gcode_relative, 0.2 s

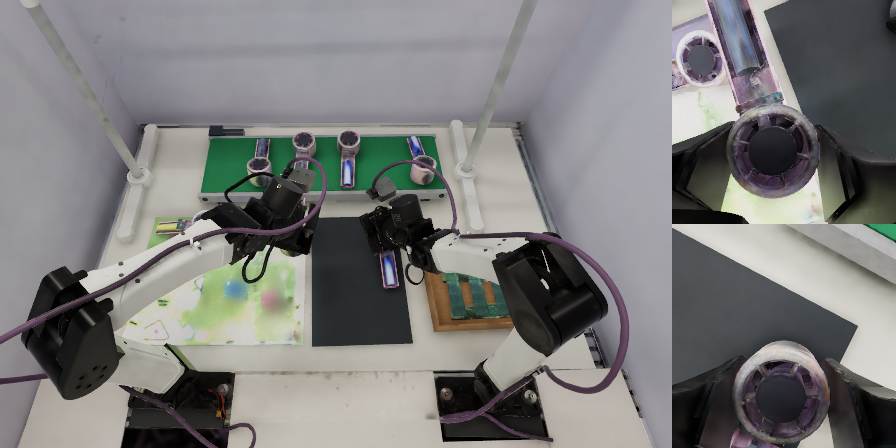R 364 -106 34, 68 33 -65, 49 -87 7, 59. L 294 93 130, 59 -25 -76, -33 -94 6, 59. Camera -113 9 851, 52 0 -86, 2 -100 2

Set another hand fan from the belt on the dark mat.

T1 G91 G1 X0.2 Y0.6 Z-2.1 A-0.1 B-0.3 C-0.1 S18.0
T2 G91 G1 X-7.6 Y-18.6 Z-19.6 A0.1 B-0.1 C0.0 S18.4
